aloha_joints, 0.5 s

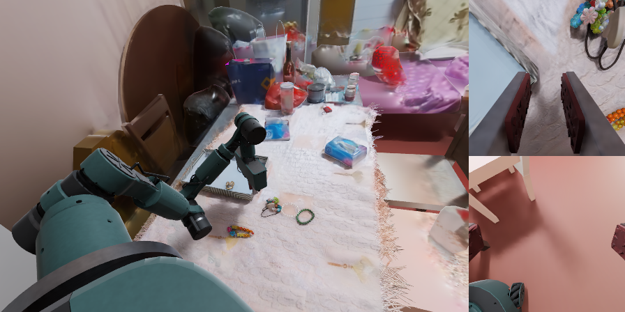R joints 68 -84 70 132 -19 -61 -157, 353 -413 39, 64 1 -77, -1 -100 -3, 86. L joints -121 -76 101 -110 -21 126 -3, 515 485 74, -1 1 -100, -26 -97 0, 19. Base. Head 52 42. Camera 189 40 668, 42 67 -62, 76 -62 -16
[-2.110, -1.323, 1.761, -1.920, -0.361, 2.202, -0.053, 0.22, 1.190, -1.464, 1.215, 2.302, -0.340, -1.066, -2.736, 1.00, 0.000, 0.000, 0.000, 0.910, 0.740]

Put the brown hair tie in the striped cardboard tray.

[-2.100, -1.434, 1.879, -1.936, -0.284, 2.194, -0.136, 0.22, 1.190, -1.464, 1.215, 2.302, -0.340, -1.066, -2.736, 1.00, 0.000, 0.000, -0.003, 0.909, 0.741]
